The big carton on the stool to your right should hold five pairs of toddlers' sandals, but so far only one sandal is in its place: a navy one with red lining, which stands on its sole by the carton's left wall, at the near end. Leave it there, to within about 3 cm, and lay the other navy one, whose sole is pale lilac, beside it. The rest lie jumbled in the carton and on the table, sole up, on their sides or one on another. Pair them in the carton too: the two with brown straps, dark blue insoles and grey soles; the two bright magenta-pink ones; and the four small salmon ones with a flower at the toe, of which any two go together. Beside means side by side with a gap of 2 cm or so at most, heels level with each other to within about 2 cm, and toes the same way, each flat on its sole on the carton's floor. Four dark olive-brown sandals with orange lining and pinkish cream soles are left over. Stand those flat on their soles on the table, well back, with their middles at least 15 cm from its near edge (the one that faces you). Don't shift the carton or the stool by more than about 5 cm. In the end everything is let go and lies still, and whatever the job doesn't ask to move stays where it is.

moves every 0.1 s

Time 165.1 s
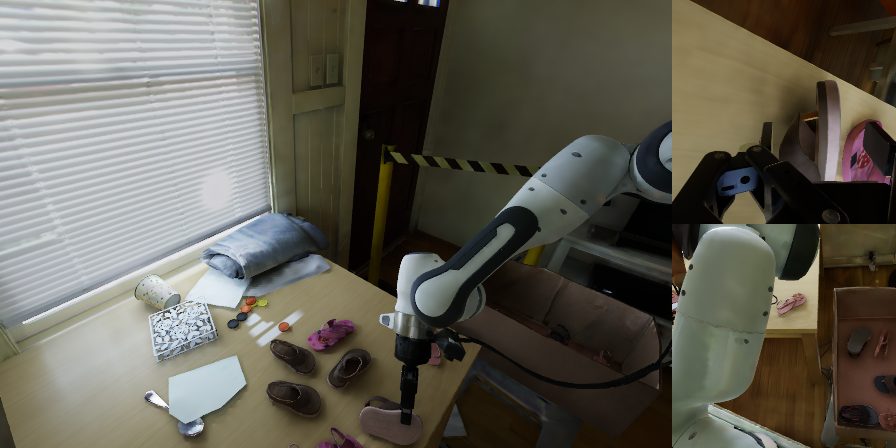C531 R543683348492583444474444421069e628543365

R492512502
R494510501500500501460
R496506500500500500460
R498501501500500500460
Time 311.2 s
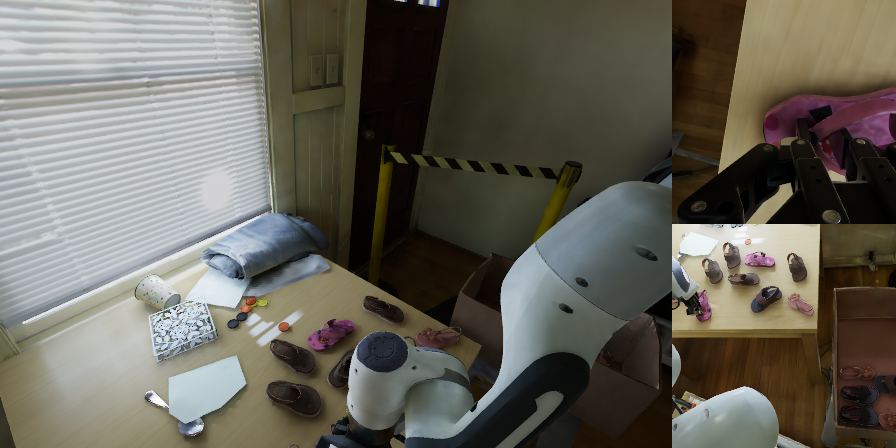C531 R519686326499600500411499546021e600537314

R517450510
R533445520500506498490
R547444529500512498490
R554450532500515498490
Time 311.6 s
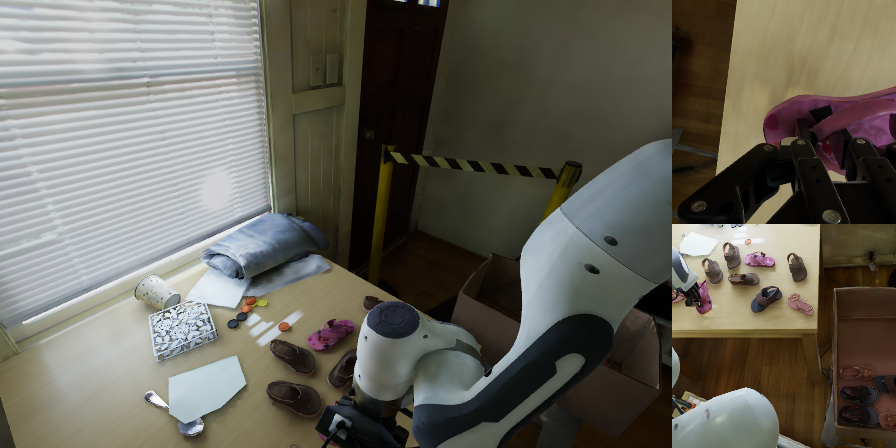C531 R522675333497600501414497551021e605528315

R556456529499516498490
R554462525499516498490
R543470516499513499490
R541473516500512500490
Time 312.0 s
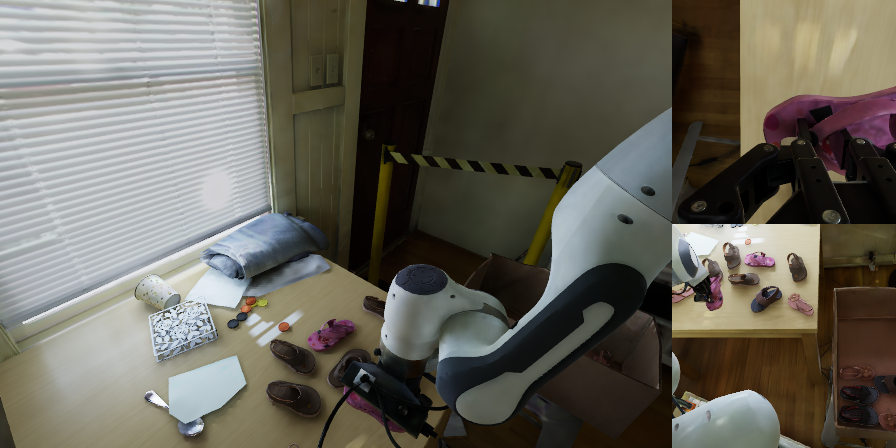C531 R533666342499600502421498561021e612518317

R541474518500513500490
R543473522500514501490
R536476518499511501490
R537477520499511502490
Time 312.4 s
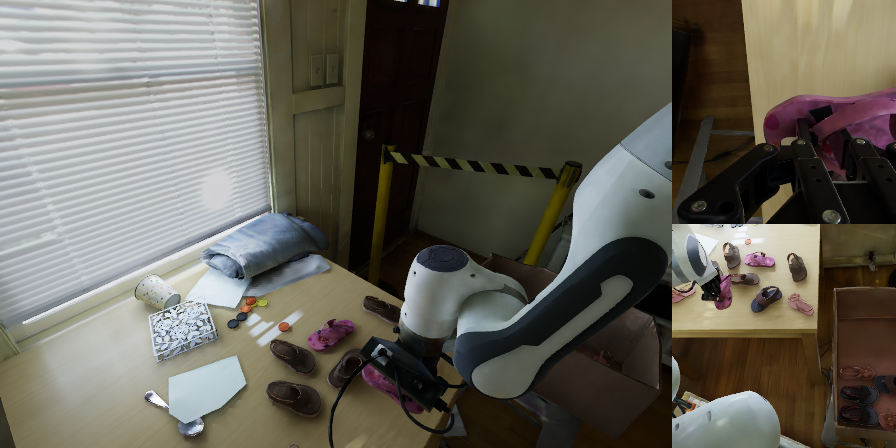C531 R542661349500600502428498569021e618513318

R538478521499511502490
R542478524500512502490
R536481519500510502490
R536481519500511502490
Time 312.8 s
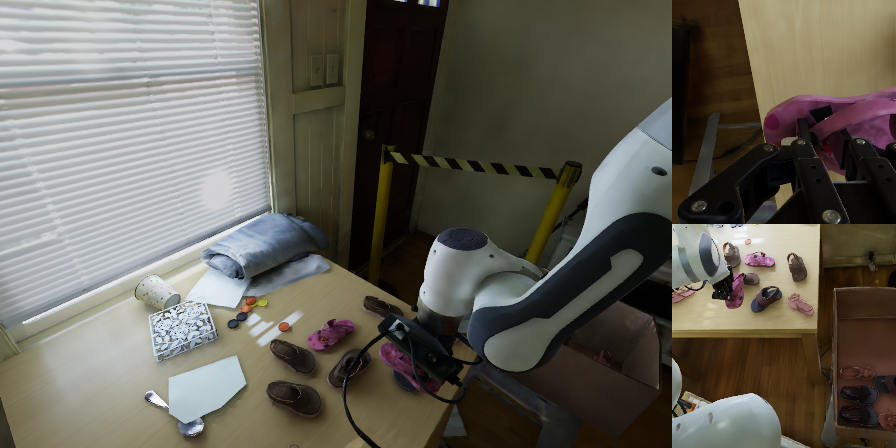C531 R551658358499600503435497576021e623509320

R537482520499513502490
R540483524499515502490
R534484519500513502490
R535485520500513503490
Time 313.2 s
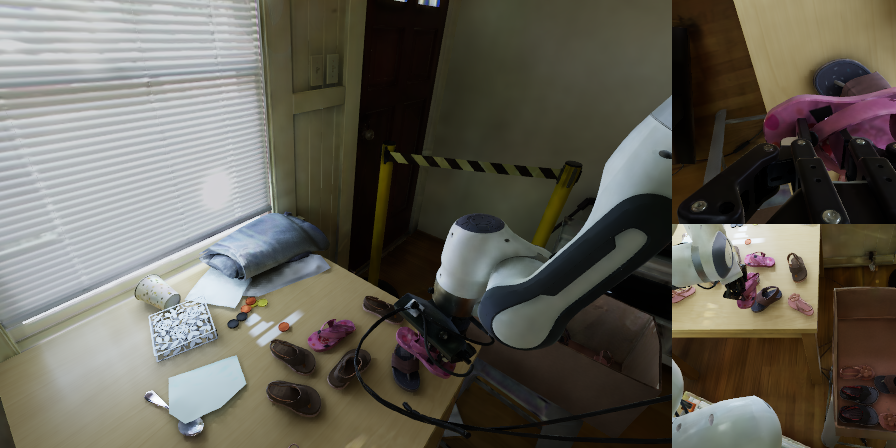C531 R560656366499600503444497583021e627506322

R536486520500514503490
R540487523500515503490
R534487519500513502490
R534488520500513503490
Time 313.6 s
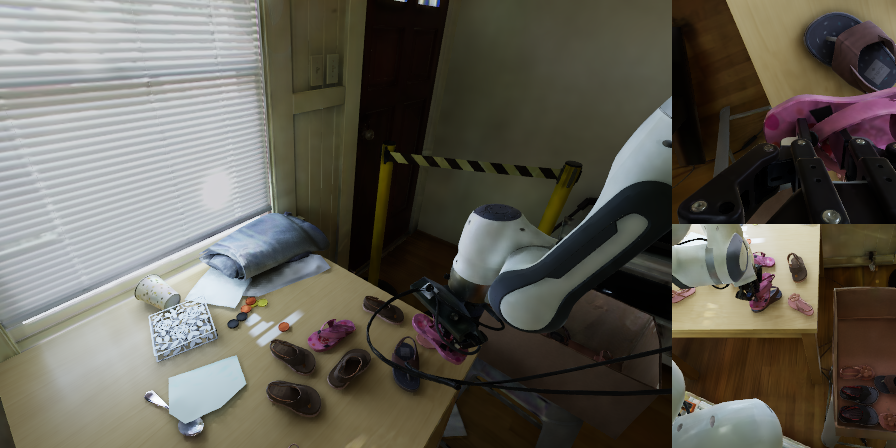C531 R569655373499600504453496588021e630504324

R534488520499513503490
R538489524499514503490
R532489519499511503490
R533489521500511503490
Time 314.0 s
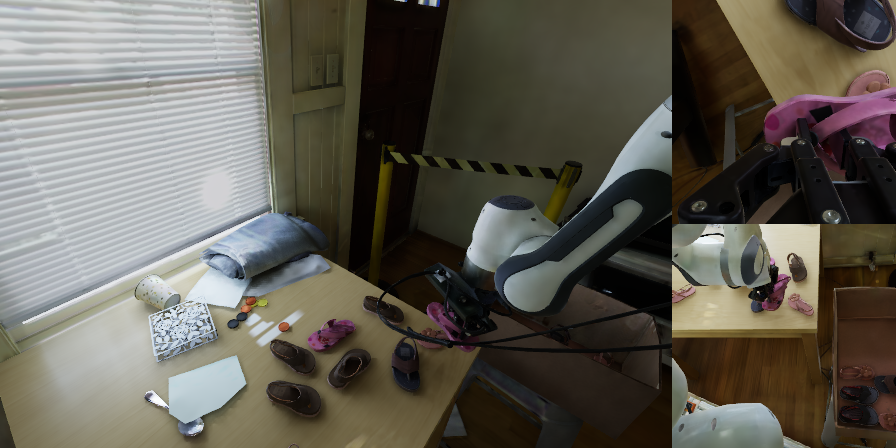C531 R579655382498600504465496594021e634503327

R534490521500511503490
R537490524500512503490
R531491519500509503490
R532490520500509503490
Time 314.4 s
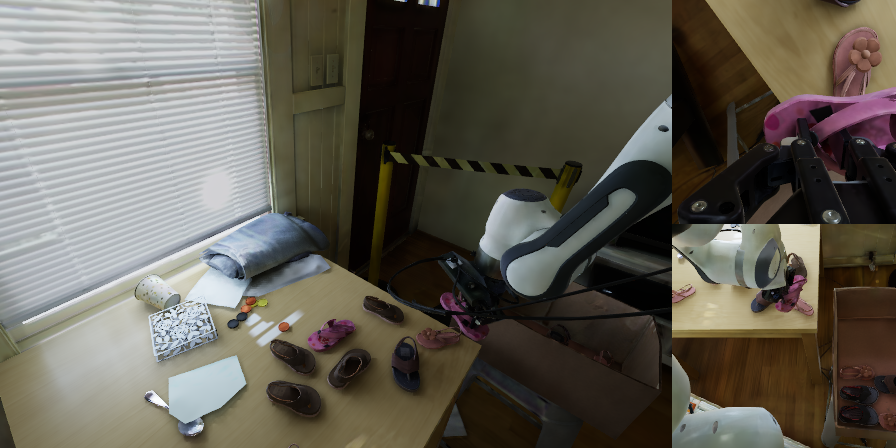C531 R588654390498600504476495597021e636502330

R533490521500510503490
R536490525500511503490
R530490520500509503490
R531491521500509503490
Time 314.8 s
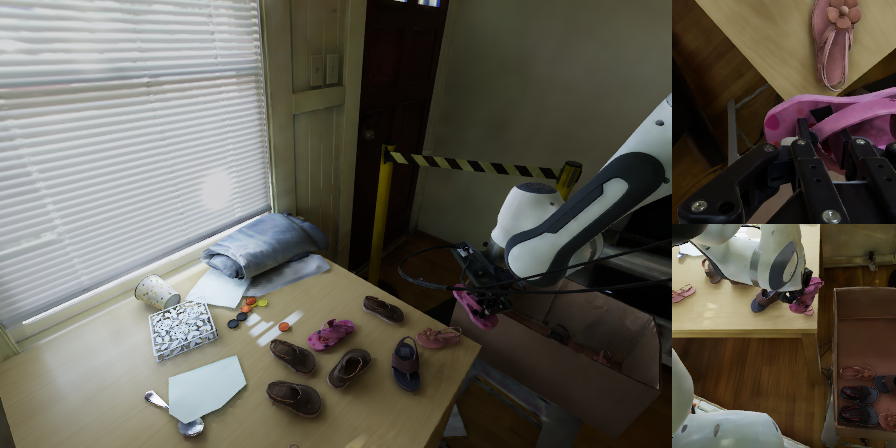C531 R596654397497600505485495599021e639502332

R532491522500510503490
R535491525500511503490
R529491521500509503490
R529491523500510503490
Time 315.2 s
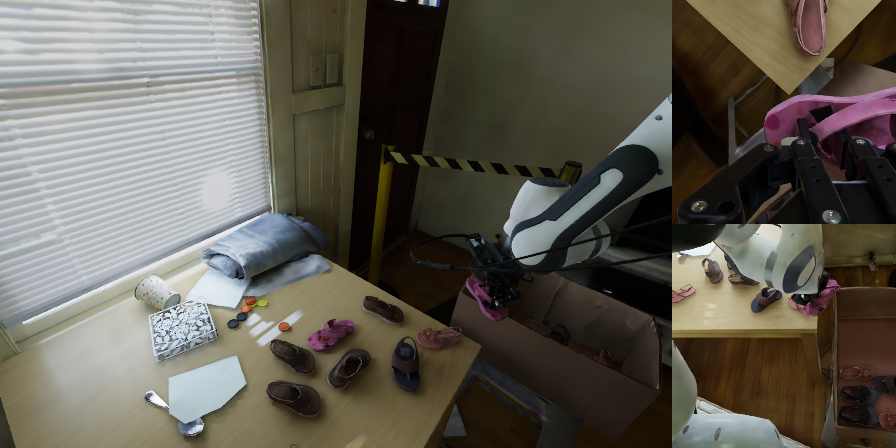C531 R607654405497600505496495600021e642502336

R529492525500510503490
R531492529500511504490
R526493524500509503490
R528494526500510503490
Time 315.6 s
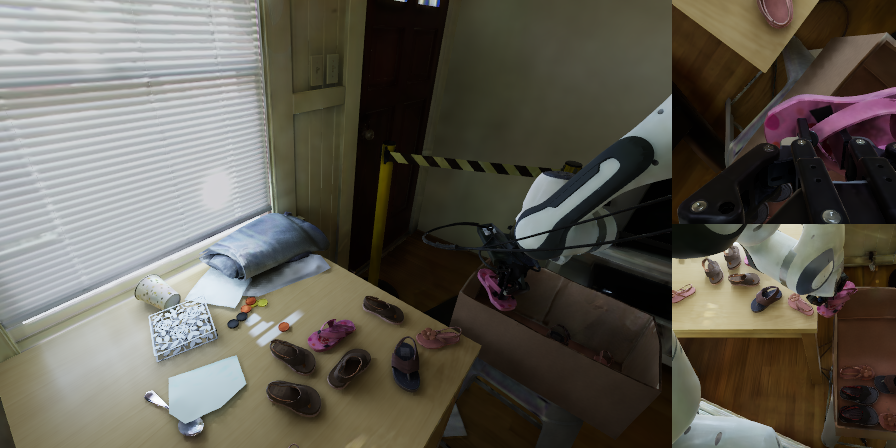C531 R615653413495600506507494600021e645502339

R528496527499510502490
R531498530499512502490
R526499525499509502490
R527502526498510502490e508506515
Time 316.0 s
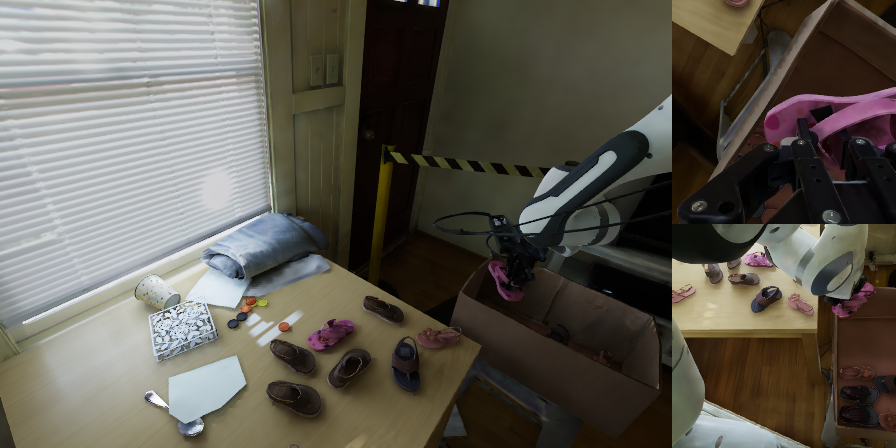C531 R624652422495600508518493598021e647503342

R528504526498511503490
R531505529497514503490
R524505524497512503490
R522509524497513503490
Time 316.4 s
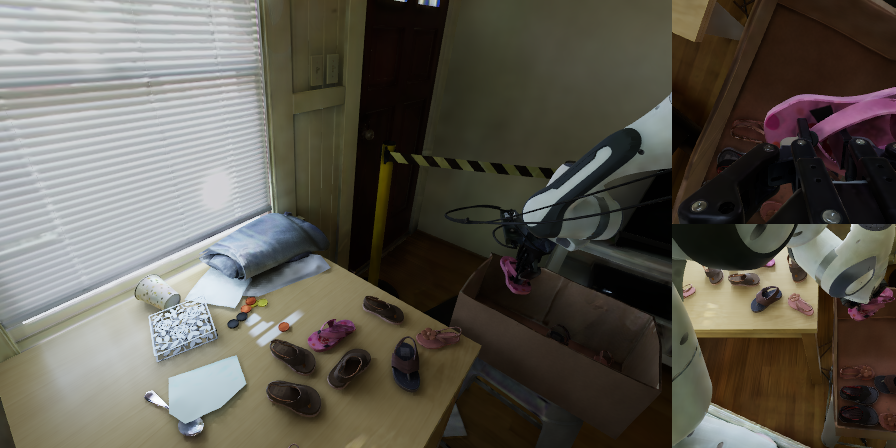C531 R634654430494599508530494595021e649505347

R522513525498515504490
R523516527498516504490
R524525527497517504490
R522532526497516504490
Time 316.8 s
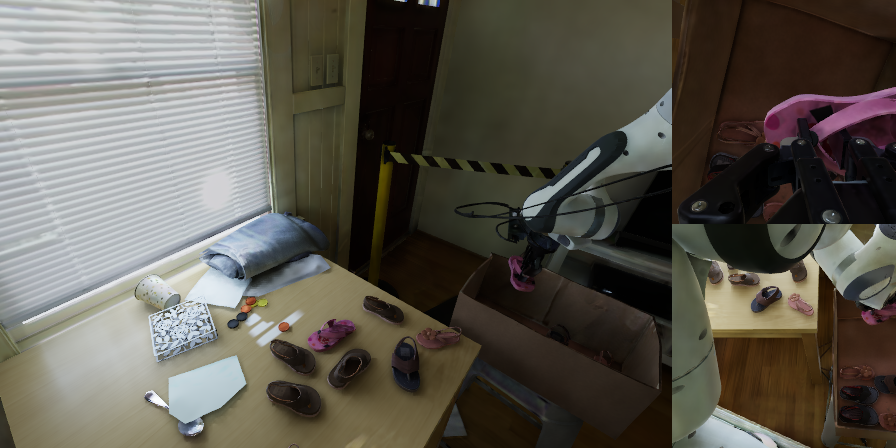C531 R643658437493599509544495590021e650510353

R520537525497516504490
R512531519498512503490
R506535515499512503490
R501539511499512503490
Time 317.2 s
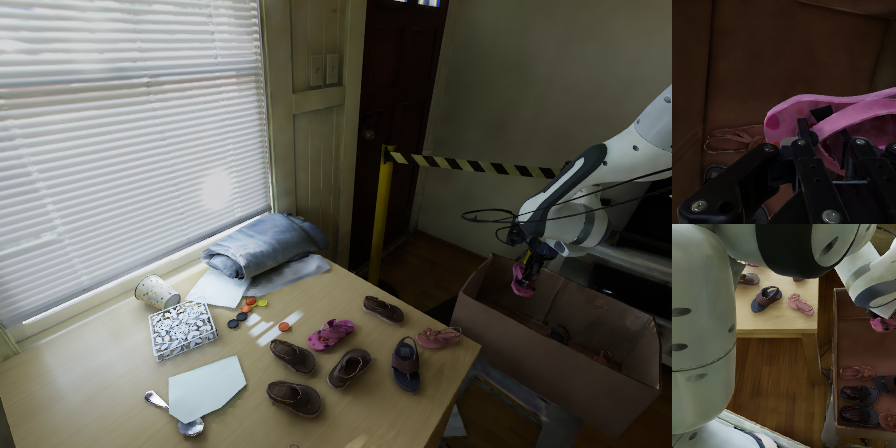C531 R648668441492599507554498584021e650518361

R499545510500514503490
R500538509500511502490
R500540508500512502490
R500539508501512502490
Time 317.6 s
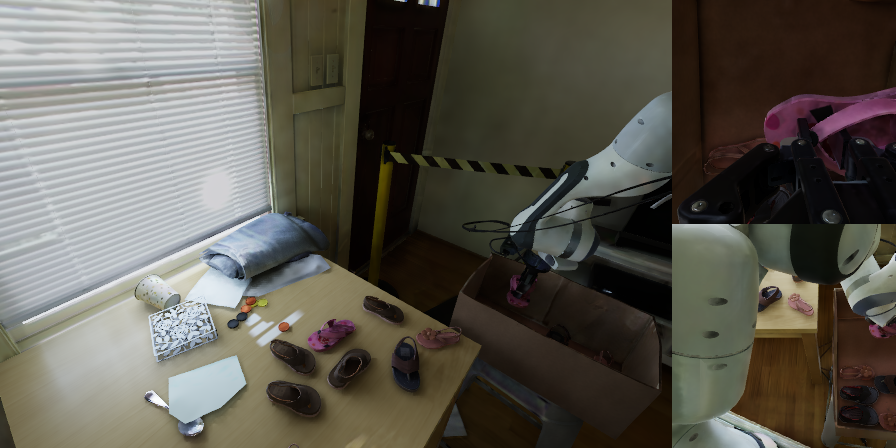C531 R648680441492599507563500578021e650526367

R499537508501512502490
R499531507501510502490
R499527507501509502490
R499522507501508502490
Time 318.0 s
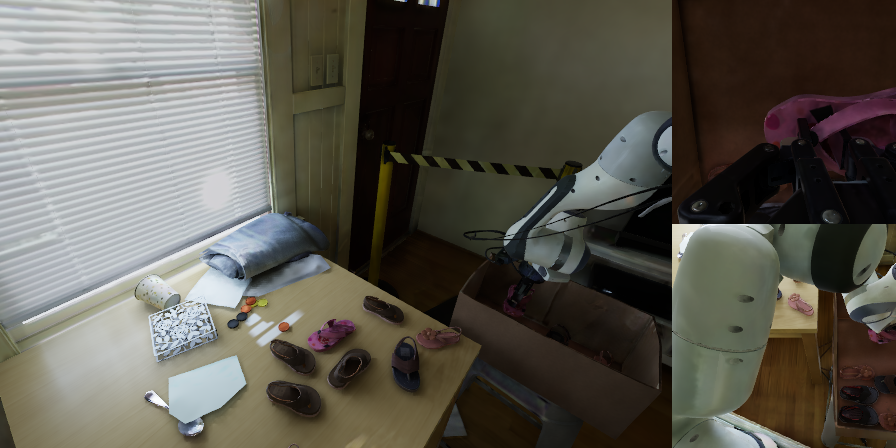C531 R648690442491599507569501573021e650533372

R499518507501507502490
R499515506501507501490
R499513506501506501490
R499510505501505501490
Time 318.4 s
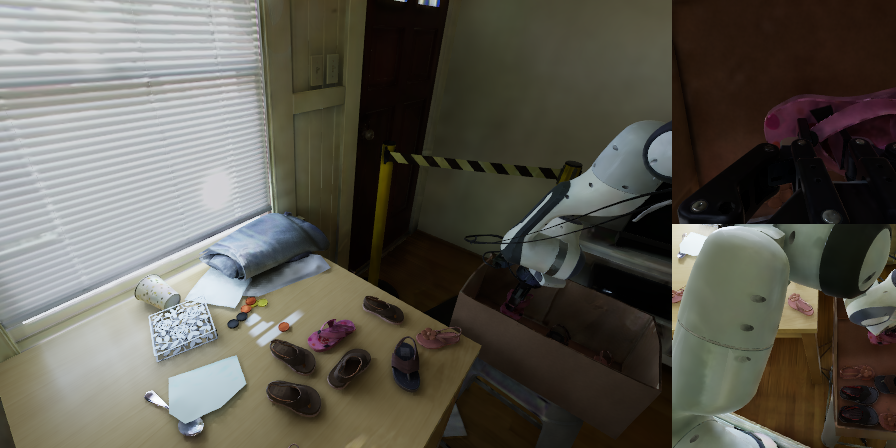C531 R648694442491599507571502570020e650537374

R499509504501505501490
R500509504501505501490
R500509504501505501490
R500508504501505501490
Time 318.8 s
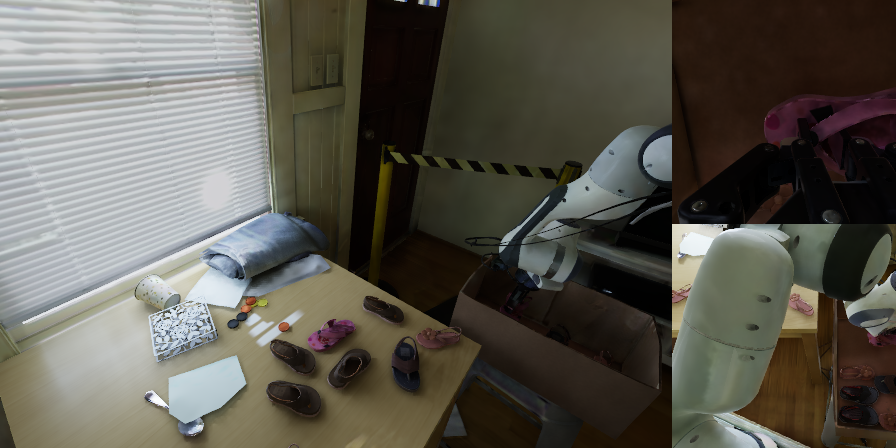C531 R648697442490599507573502568020e650540375

R500506504501504501490
R500503504501504501490
R500501503502503501490
R500500503502503501490
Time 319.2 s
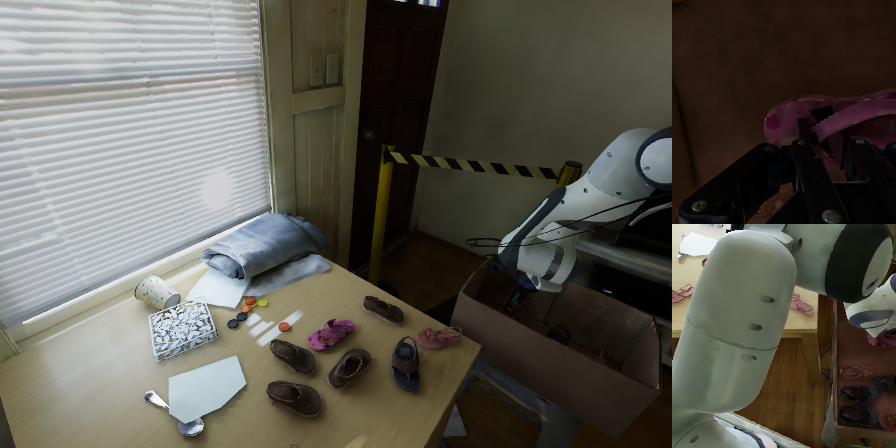C531 R648698443490599508574502567020e650541375

R500500503
hold
hold
hold
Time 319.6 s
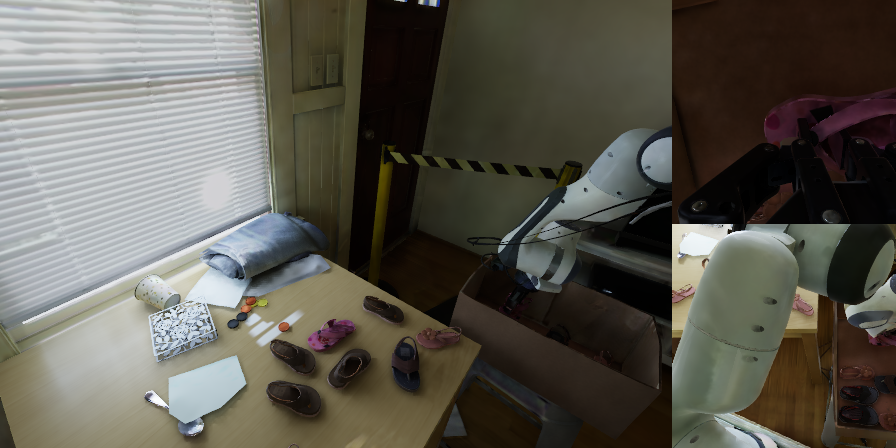C531 R648698443490599509576502565020e651541376

hold
hold
hold
R502509502500497499490
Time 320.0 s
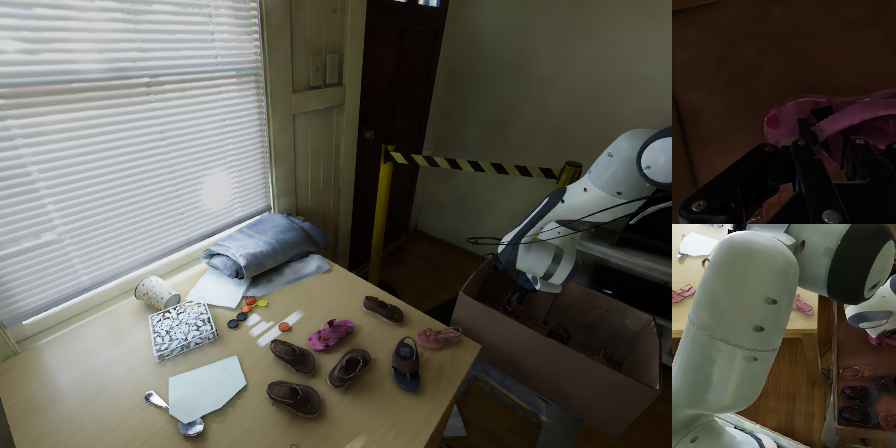C531 R648698443490599509575502566020e651542376

R503517505501495499490
R504526507502494499490
R505532508502493499490
R504526506501495499490
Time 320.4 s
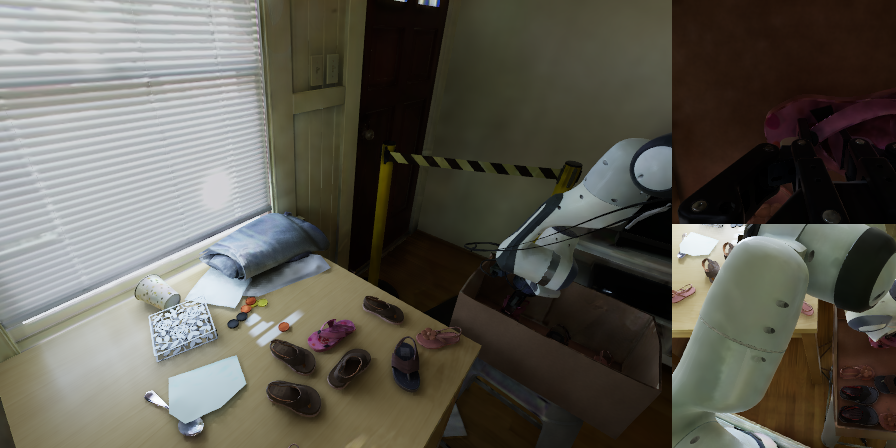C531 R649704444490599510572500569020e652546378

R503524506501496499490
R501521506
R499515505
R500515504
